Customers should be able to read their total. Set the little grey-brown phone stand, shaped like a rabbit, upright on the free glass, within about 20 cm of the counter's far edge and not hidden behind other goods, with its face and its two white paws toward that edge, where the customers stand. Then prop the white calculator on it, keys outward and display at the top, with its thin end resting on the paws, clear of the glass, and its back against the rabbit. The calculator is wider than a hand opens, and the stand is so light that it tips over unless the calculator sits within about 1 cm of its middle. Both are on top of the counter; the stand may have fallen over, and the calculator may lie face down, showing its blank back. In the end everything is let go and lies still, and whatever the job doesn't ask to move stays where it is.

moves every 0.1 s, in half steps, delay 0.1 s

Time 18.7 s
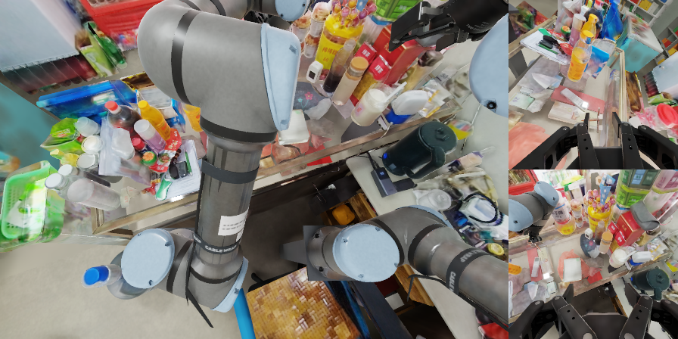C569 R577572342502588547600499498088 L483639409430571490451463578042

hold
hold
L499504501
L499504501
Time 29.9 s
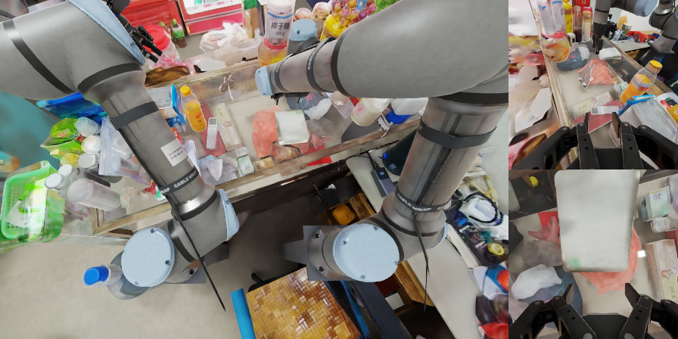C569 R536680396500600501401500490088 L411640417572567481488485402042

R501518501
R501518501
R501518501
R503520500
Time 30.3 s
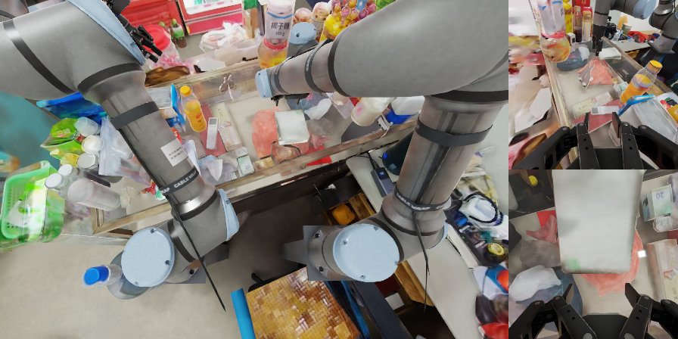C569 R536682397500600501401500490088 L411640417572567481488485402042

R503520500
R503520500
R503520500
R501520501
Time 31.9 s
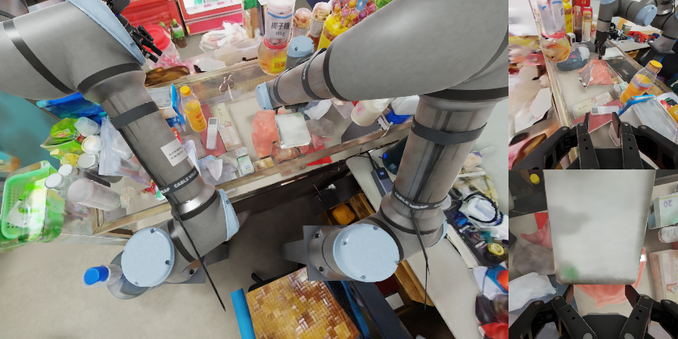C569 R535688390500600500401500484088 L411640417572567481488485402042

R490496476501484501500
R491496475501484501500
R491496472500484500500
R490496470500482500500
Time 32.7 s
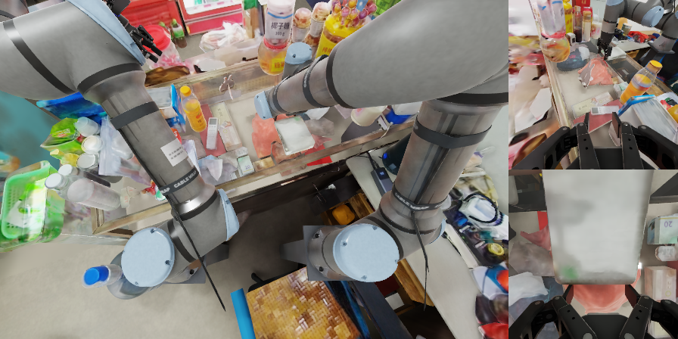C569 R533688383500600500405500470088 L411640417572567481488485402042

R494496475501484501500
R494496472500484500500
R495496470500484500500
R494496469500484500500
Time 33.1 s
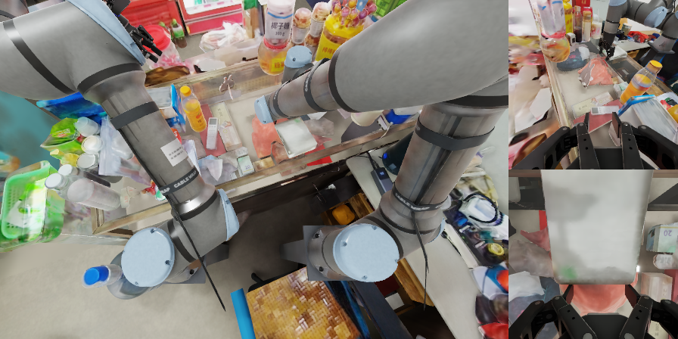C569 R533688380500600500407500464088 L411640417572567481488485402042

R495496470500484500500
R496496473501484501500
R497496480501488501500
R497496483501488501500
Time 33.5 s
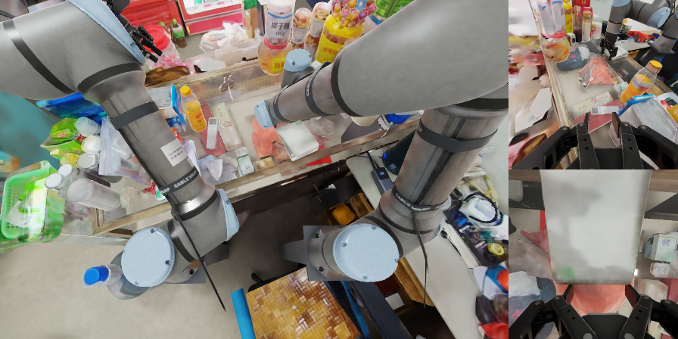C569 R532688376500600500410500457088 L411640417572567481488485402042

R498496484500490500500
R498498484500490500500
R498498484500490500500
R498498484500492500500
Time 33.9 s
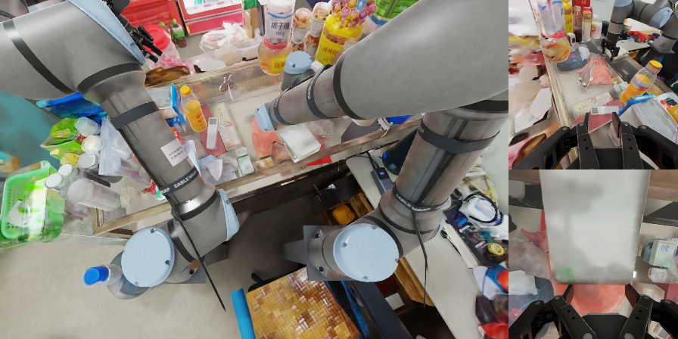C569 R532688374500600500412500453088 L411640417572567481488485402042

R498496487501492501500
R498496487501492501500
R500496489501492501500
R498496490500494500500
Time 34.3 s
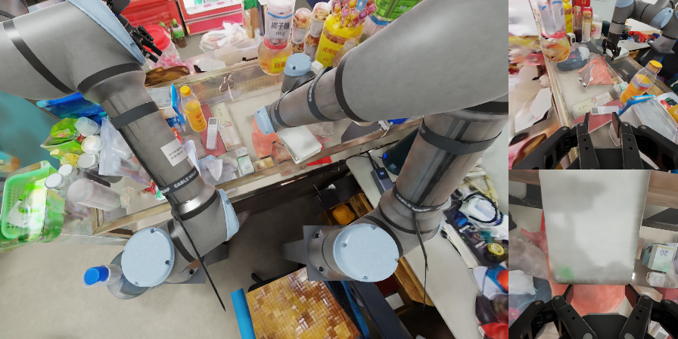C569 R532688372500600500413500450088 L411640417572567481488485402042

R498496490
R497496492500496500500
R500498492500496500500
R500498492500494500500
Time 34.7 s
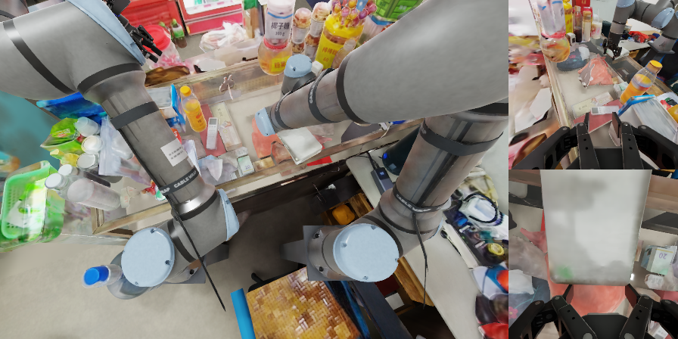C569 R532688371500600500414500448088 L411640417572567481488485402042

R500498492
R499496493
R499496493501494501500
R499496493
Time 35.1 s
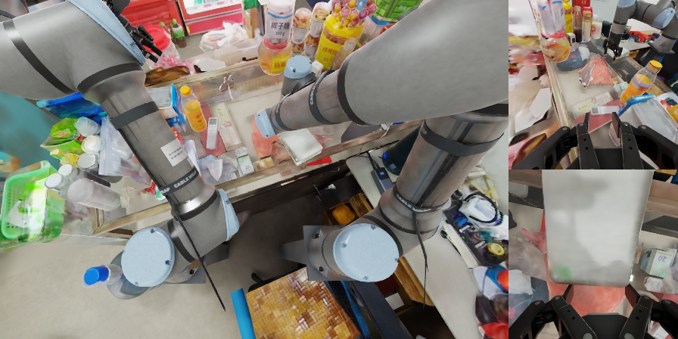C569 R532688370500600500415500447088 L411640417572567481488485402042

R500496494
R499496493501496501500
R499496496
R497498497
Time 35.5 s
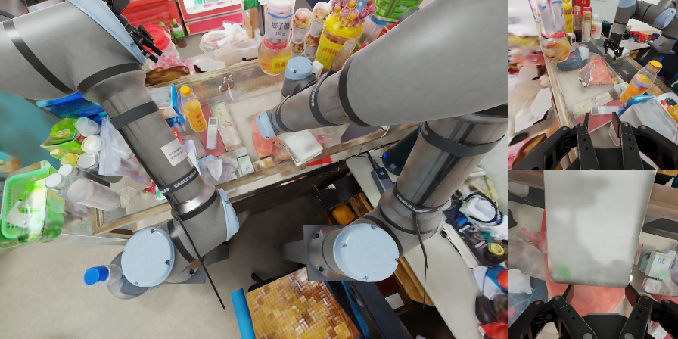C569 R532688369500600500416500445088 L411640417572567481488485402042

R499498499
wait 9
R497498511499506499500
R493498521499512499500
R503498528499516499500
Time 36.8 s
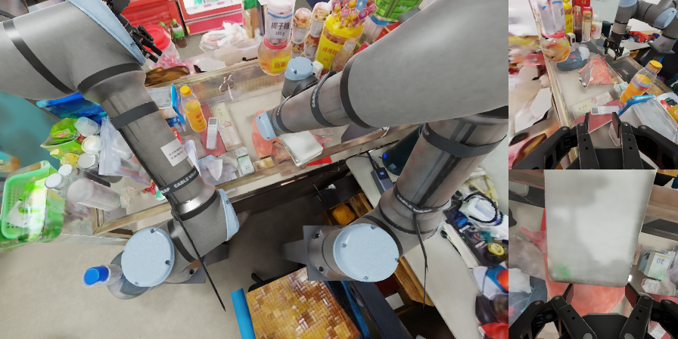C569 R532687369500600501417500445088 L411640417572567481488485402042

R516500530499518499500
R529502528500518500500
R534502525500518500500
R541504524500518500500
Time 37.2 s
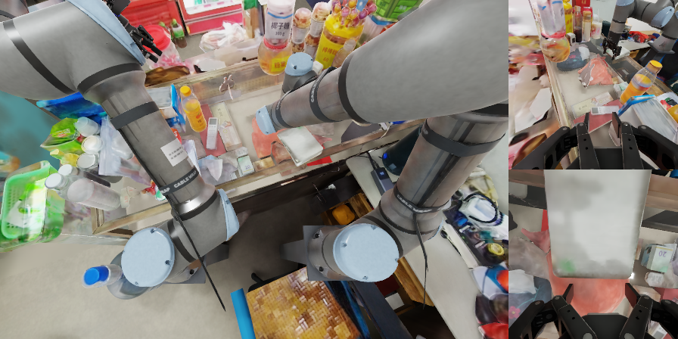C569 R533687372500600500413500451088 L411640417572567481488485402042

R543504522500518500500
R544504521499518499500
R541502518499516499500
R538502510499524499500
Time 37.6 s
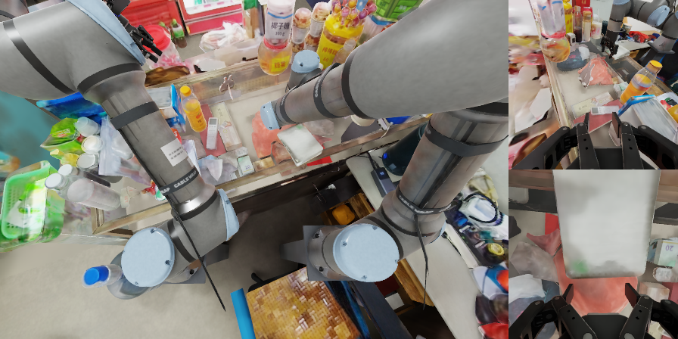C569 R538687375500600501410500457088 L411640417572567481488485402042

R537502500500532500500
R530502487500540500500
R524502476500546500500
R514502469500536500500
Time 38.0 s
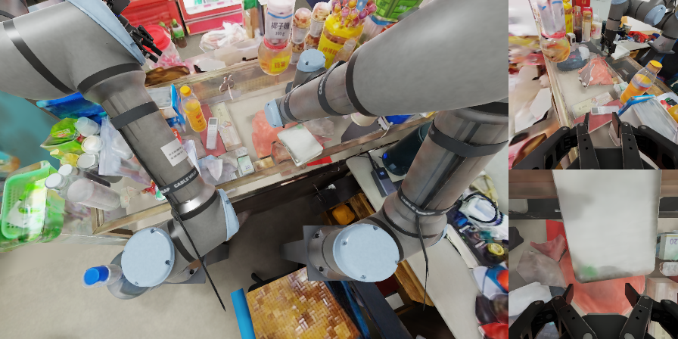C569 R542687375500600500404500471088 L411640417572567481488485402042

R505500466500526500500
R493500465500508500500
R481500465500492500500
R471500466500482500500
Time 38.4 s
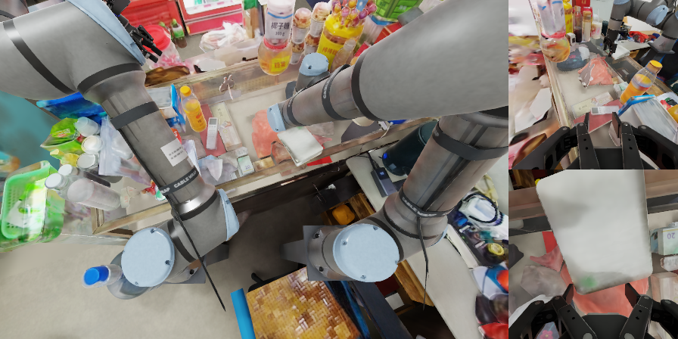C569 R543687371500600500402500480088 L411640417572567481488485402042

R470500468500478500500
R469500466500474500500
R469502466500472500500
R467502465500470500500
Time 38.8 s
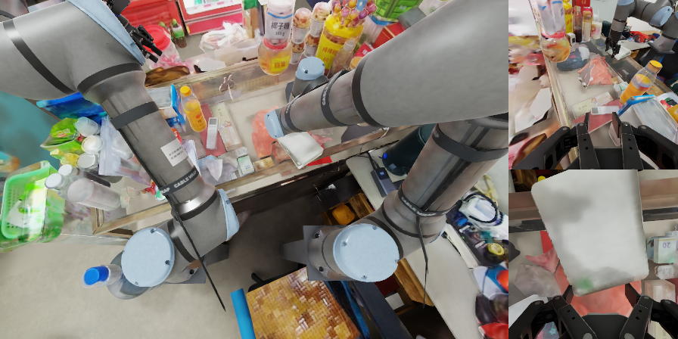C569 R539687368500600500404500472088 L411640417572567481488485402042

R470502465500472500500
R471500463500472500500
R471500463500472500500
R471500461500470500500
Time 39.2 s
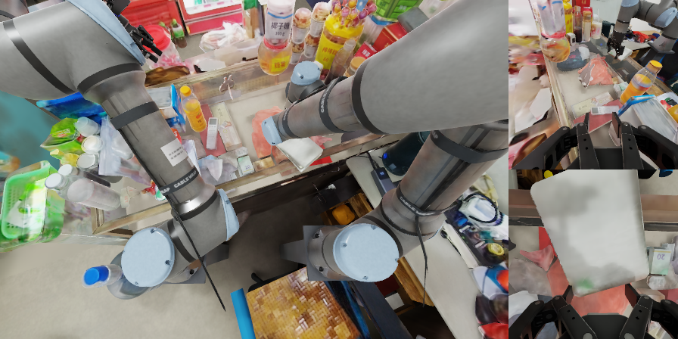C569 R536687363500600500408500460088 L411640417572567481488485402042

R474500463500472500500
R476500462500470500500
R477500461500470500500
R478500459500472500500
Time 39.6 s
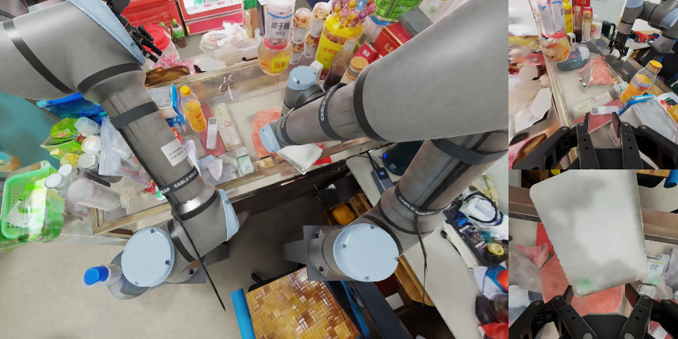C569 R533687359500600500414500450088 L411640417572567481488485402042

R481500465500476500500
R486500469500480500500
R490500479500486500500
R493500487500490500500
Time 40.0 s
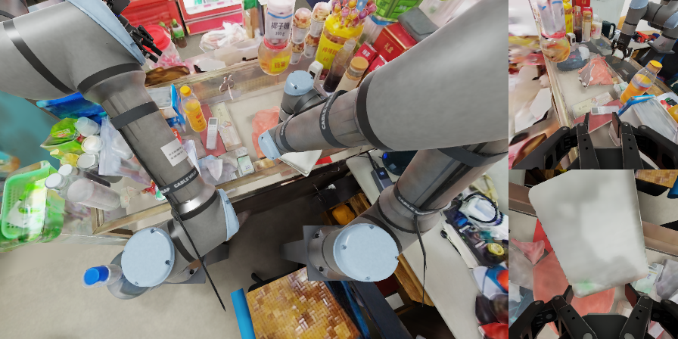C569 R530687355500600500419500441088 L411640417572567481488485402042

R494496503
R492492517
R495450517
R499410513
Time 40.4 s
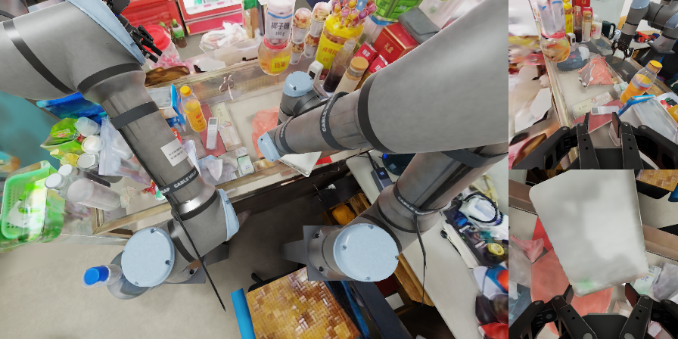C569 R529686354499600500421500438088 L411640417572567481488485402042

R508374497499488504500
R515352484497478509500
R515382481497478509500
R513416484497484506500
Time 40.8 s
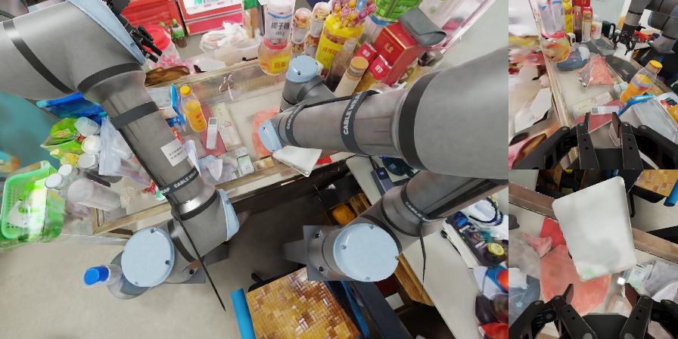C569 R530671354497600500425498434088 L411640417572567481488485402042

R508452491499490504500
R504476496
R503488497
R501496499
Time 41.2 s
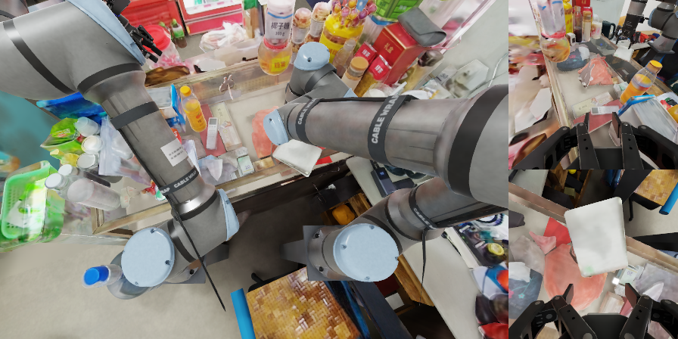C569 R531666353496600499428496431088 L411640417572567481488485402042

hold
hold
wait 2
R500502500499528499500
R500502500499558499500
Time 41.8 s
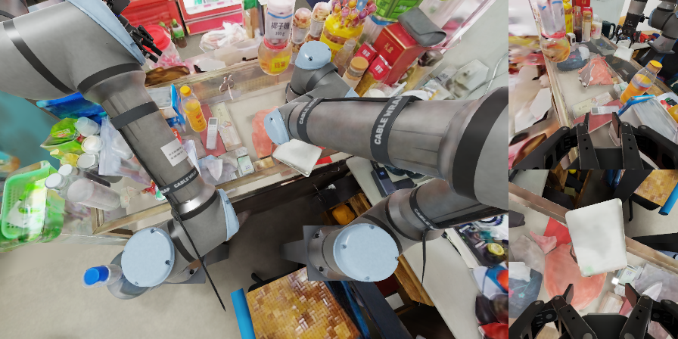C569 R531665353496600499428496431088 L411640417572567481488485402042

R500502500496600499500
R500502500494632497500
R500502500494656497500
R500502500494672497500
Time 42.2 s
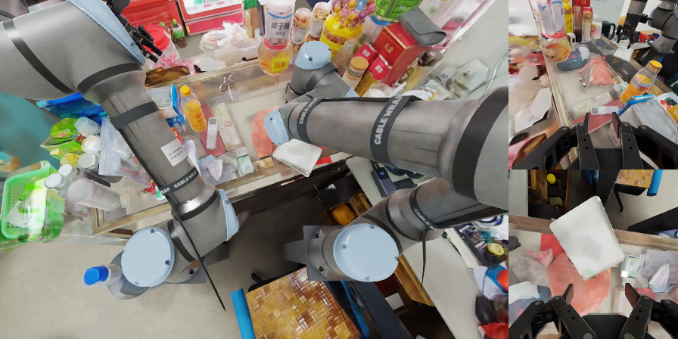C569 R531665353496600499408496460088 L411640417572567481488485402042

R500500500493680499500
R500500500493686499500
R500500500493690499500
R500500500493692499500
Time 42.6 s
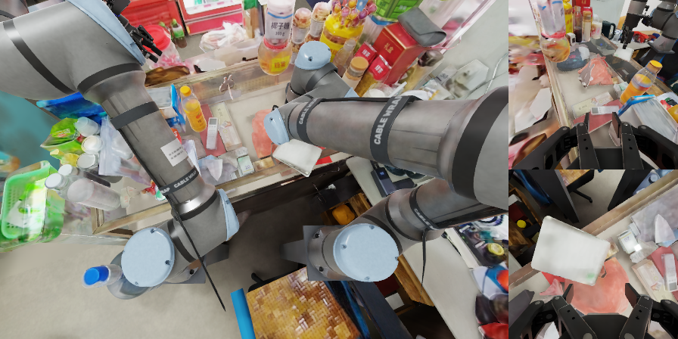C569 R531665353496600499404496529088 L411640417572567481488485402042

R500500500493686499500
R500500500493680499500
R508500491487652502500
R515498481483624509500
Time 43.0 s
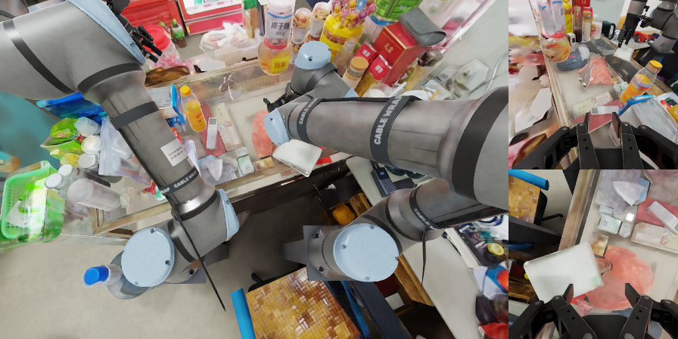C569 R531665353496600499446498584088 L411640417572567481488485402042

R517498480485586510500
R521498473483566514500
R524498470482554516500
R521498473485542516500
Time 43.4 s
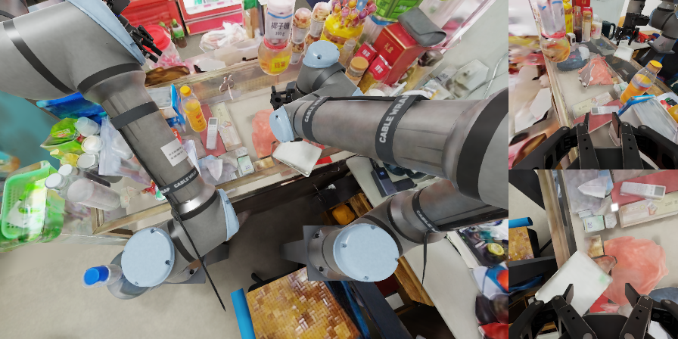C569 R533665351491600496487503599088 L411640417572567481488485402042

R522498472483542517500
R525498469482544519500
R521498473485536516500
R522496472483540517500
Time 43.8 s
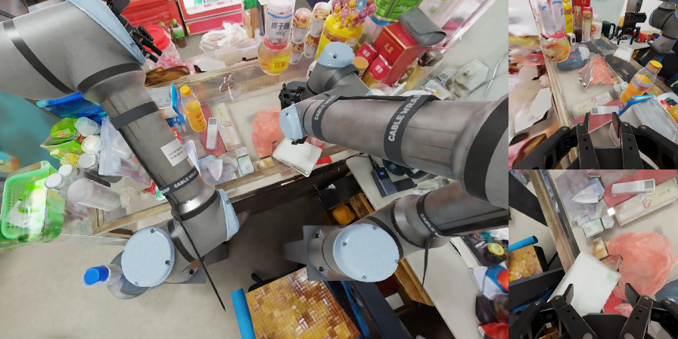C569 R536665348483598491505510599088 L411640417572567481488485402042

R524496470485542519500
R520496474486536517500
R522496472485540519500
R524496470485542519500
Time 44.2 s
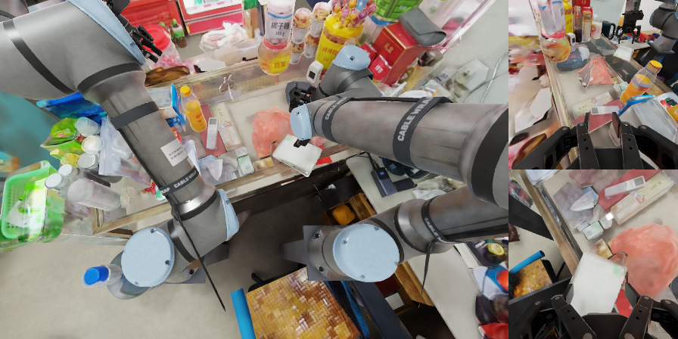C569 R539664344473595488521518596088 L411640417572567481488485402042

R520498474485536516500
R522496472483540517500
R524496470482542519500
R520496474485536516500
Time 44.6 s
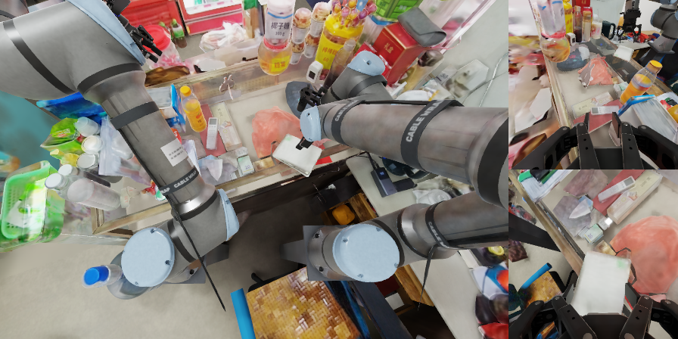C569 R541664341465593487534525591088 L411640417572567481488485402042

R521496473486540517500
R524496470485542519500
R521496476487536516500
R524496473485540519500
